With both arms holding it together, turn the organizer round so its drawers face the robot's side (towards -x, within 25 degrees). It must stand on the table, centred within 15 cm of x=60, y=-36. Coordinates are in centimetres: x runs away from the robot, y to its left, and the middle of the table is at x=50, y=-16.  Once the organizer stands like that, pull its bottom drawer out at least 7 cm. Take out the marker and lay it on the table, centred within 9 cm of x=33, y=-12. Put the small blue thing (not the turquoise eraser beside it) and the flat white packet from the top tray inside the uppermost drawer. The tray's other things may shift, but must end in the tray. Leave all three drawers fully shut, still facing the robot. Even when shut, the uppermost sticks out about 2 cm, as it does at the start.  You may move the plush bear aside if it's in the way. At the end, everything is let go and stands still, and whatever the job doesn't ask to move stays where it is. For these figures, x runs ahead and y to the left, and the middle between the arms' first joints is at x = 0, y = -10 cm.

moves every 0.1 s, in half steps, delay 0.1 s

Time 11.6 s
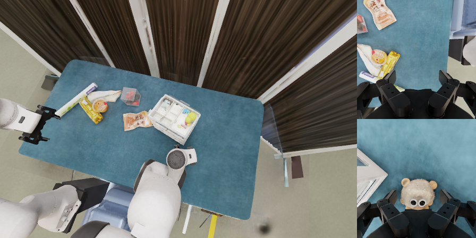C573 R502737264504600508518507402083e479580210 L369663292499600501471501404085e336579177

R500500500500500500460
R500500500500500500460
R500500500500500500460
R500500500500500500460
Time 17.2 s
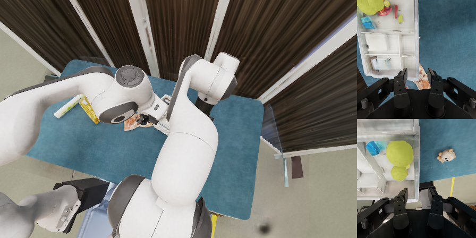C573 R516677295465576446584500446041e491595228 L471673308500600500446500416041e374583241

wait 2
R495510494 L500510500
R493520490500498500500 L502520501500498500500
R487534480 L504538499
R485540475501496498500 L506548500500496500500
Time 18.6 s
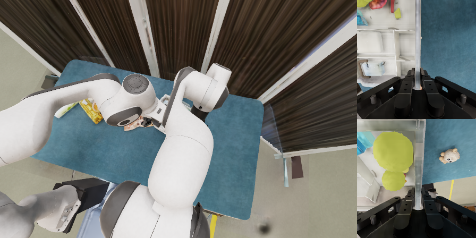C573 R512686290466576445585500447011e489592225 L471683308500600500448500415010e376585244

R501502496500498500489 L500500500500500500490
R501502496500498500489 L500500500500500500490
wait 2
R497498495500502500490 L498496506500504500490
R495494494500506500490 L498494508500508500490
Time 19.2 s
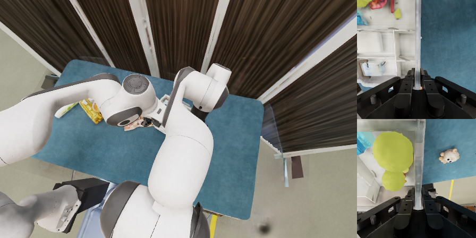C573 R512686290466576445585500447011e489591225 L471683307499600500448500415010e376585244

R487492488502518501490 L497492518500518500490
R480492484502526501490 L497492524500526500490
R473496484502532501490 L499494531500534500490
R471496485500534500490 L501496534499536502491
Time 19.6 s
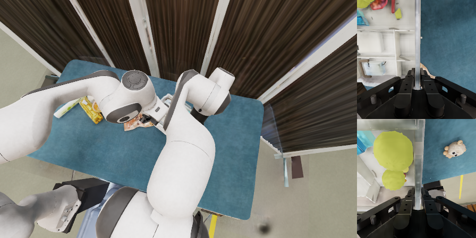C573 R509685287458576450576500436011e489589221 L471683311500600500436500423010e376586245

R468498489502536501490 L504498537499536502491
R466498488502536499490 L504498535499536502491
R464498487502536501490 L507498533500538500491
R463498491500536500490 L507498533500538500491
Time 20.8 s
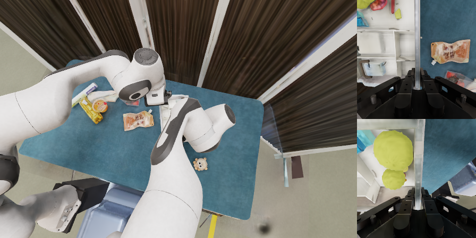C573 R488685287436577495507500400011e478576199 L479683331500600500400500493010e383600260

R466498515502536501490 L528500525500538500491
R466498517500536500490 L527500522500538500491
R470500518500532500490 L525502520502534501491
R475502515502530501490 L524502517501530502491
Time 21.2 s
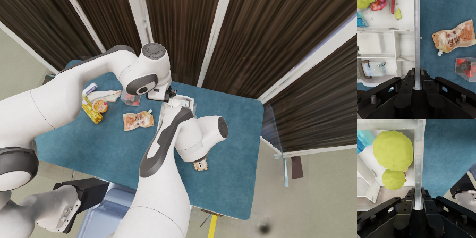C573 R482685290437577512481500402011e474574193 L484683335501600499402501519010e388608264

R482502511502520501490 L518504511501520502491
R484504506500512500490 L508506507499512502490
R489502501 L501506504
R492502500 L499504504
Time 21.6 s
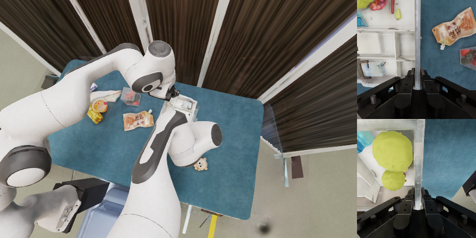C573 R480686293439577521468500405011e471573190 L488683337500600499405501531010e392614265

R492502498 L499502502
R492502498
R492502498
R492502498
R492502498
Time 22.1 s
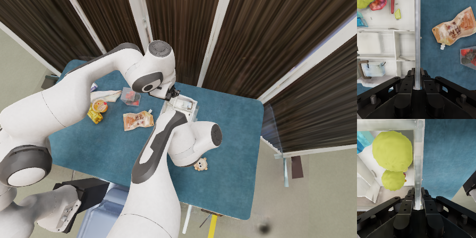C573 R480686293440577521468500405011e471573190 L488683337500600499405501532010e392614265

R492502498
R492502498500500500533 L498502501502500501534
R492502498500500500533 L498502501502500501534
R492502498500500500532 L499502502500500500533
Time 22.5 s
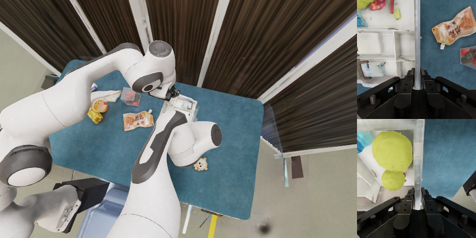C573 R479686292439577520468500405016e471573190 L488684337500600500405500532016e392614265

R499496504502502501523 L503496497499498498523
R506484500502502501514 L503482497498500499514
R511476497500500500505 L501472496
R525456493 L498454493500492500500
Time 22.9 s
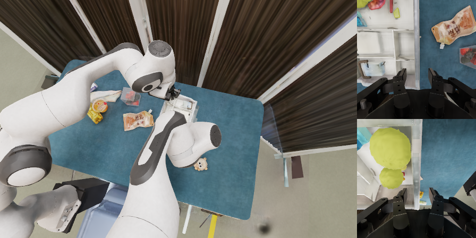C573 R479685292440577521468501405044e471573189 L488682337500600500405500532044e392614265

R534440491 L495446488498486499500
R545450524 L486462469496468499500
R551470554498500499500 L481480457494452498500
R554494587497500497500 L479496450497446497500
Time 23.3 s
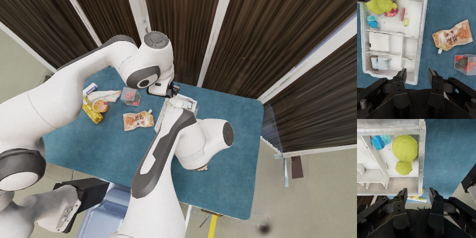C573 R487674294440577522467501405044e471573188 L486673334501600498401501515044e390609263

R557496590 L479494450497446497500
R556492587497498497500 L480490448497444497500
R556494587 L480494448495444496500
R553510590497500497500 L487498446495446496500
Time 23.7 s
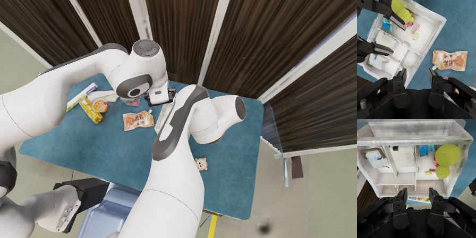C573 R498673312442579521468501405044e480577203 L482671323503600496403502474044e383597256

R549516589497500497500 L489502445495446496500
R545518582 L495504438497444497500
R540516578497500497500 L498506435497444497500
R529514557 L501510432497446497500
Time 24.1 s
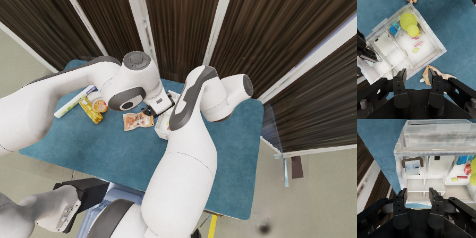C573 R508677330444580520468501405044e488586217 L480672312507600495422502438044e378589248

R518510537 L503510434495446496500
R507502512 L503512434495444496500
R503500503 L505510435497446497500
L504508449498460499500
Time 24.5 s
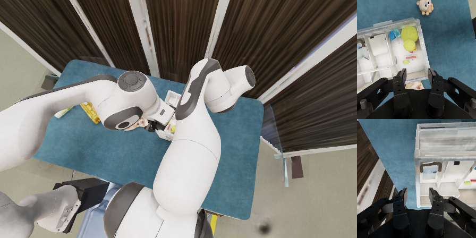C573 R511678336444581519467500405044e491591224 L481674298511599494452500412044e375583240

L502506465498472499500
L498502491499486498500
hold
hold
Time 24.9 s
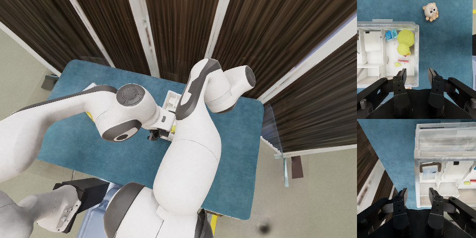C573 R511678336444581519467500405044e491591224 L482675292513599496468500405044e374581236

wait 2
R495510503 L502512499
R488520505 L504524499
R480536511 L508546500
R475546514 L510558503
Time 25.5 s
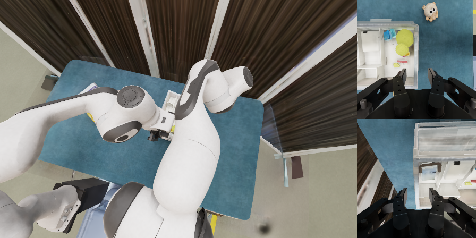C573 R509681336444581519468499405044e491591224 L482678291513599495468500405044e374582237

R478538512 L508548500
R485528508 L506532500
R496510505502500499460 L504510501500500500460
R499504504502500499460 L501504502500500500460
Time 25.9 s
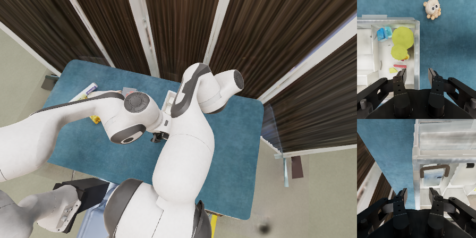C573 R505687338444581519468500405042e490593226 L483686291513599495468500405042e377584239

R499502502501500498460 L502502501500500500460
R499500502500500500469 L502500501500500500470
R500500500500500500478 L502500501500500500480
R500500500500500500488 L502500501500500500489
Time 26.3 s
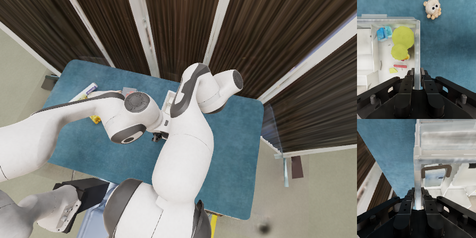C573 R505687338445581519468500405012e490593226 L483686291513599495468500405011e377584240

R500500500500500500489 L502500501500500500489
R500500500500500500489 L502500501500500500489
R504494499500504500489 L499494504500504500490
R508488500500508500490 L496488507502508501490
R516486501500518500490 L489486516500518500490
R523484500500526500490 L483484524500524500490
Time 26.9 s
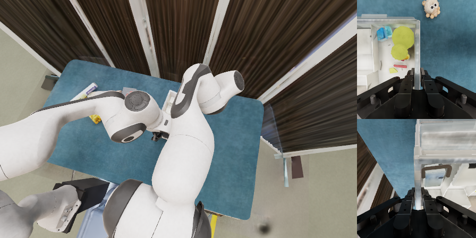C573 R507687338446581521464500407011e490592225 L483686292512599495463500407011e377584240

R528490498502534501490 L478488531500532500490
R531494494502538501490 L480494534500536500490
R534496491502540501490 L483496537498538499490
R532496491500538500490 L484494539498536499490
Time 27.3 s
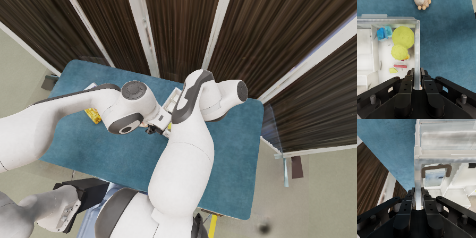C573 R513686337452581534442500418012e488588221 L479685299511599492442500419011e376585243

R528494489502538501490 L486492540498536499490
R529494488502538501490 L486492542500536500490
R527494485502538499490 L490494543500536500490
R525494485501538498490 L491494543498536499490
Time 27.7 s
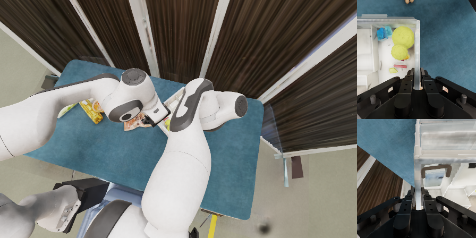C573 R520686335463581545422500437012e486584216 L476685307508599489422500438011e377588248

R524494482501540498490 L495494546498538499490
R522494481500540500490 L495494546500538500490
R520492481502538501490 L499492546500536500490
R518494480502538501490 L502492544500536500490
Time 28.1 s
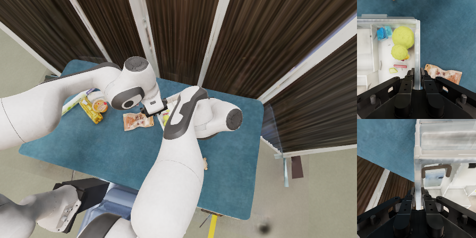C573 R524686331477581554408500461012e482581211 L475685317505599488408500462011e378593255

R516494480502540499490 L503492547498536499490
R514494479501540498490 L505494547498536499490
R511494476501538498490 L507494546498536501490
R511496476501538498490 L512494545499538502490
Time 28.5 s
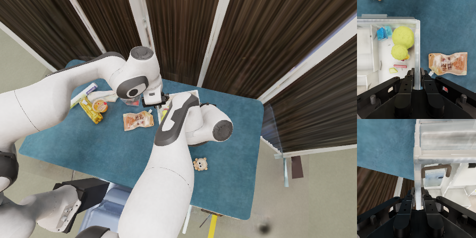C573 R527686326493581558401500488012e479579208 L476686326502599486401500488011e382601261

R509500478502534499490 L513498541500534500490
R505502483502530499490 L510502536498528499490
R501502490502520501490 L505502524498518499490
R500502492500514500490 L503502518499514502490
